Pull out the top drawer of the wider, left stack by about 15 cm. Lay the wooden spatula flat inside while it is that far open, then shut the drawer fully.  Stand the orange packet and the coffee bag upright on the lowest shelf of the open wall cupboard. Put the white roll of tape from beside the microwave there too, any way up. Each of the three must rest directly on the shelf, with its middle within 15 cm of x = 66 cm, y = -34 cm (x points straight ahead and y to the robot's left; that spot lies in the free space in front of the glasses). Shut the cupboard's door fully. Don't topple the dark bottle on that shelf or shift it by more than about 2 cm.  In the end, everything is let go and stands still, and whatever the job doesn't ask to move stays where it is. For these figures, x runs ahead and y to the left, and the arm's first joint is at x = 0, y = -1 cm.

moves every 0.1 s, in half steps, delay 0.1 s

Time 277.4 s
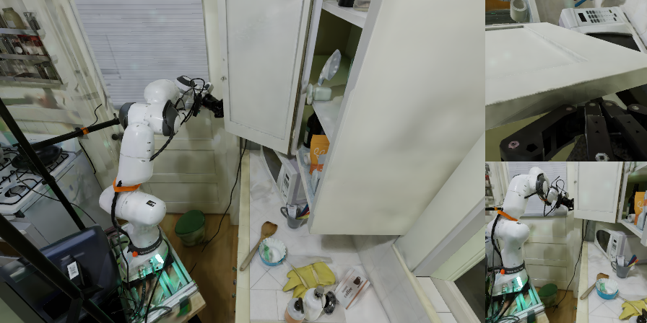C539 R487649533582539457469592525000e416604447

R484502362504530501500
R499502385504522501500
R507502382504522501500
R507504380506524501500
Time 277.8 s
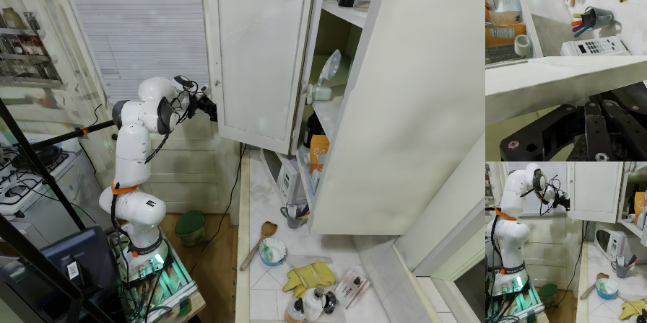C539 R482649518575540447472591529000e414598441

R491506378508524501500
R485504407508516501500
R484506403508516501500
R489506395508518501500
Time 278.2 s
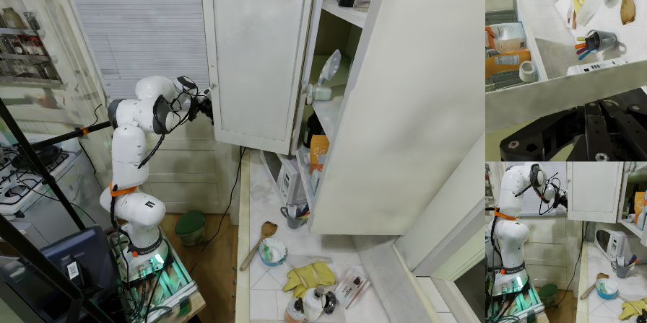C539 R483648505569541440473591532000e414594434

R495506384508520501500
R496506402508516499500
R500506399510516499500
R503508397510516501500
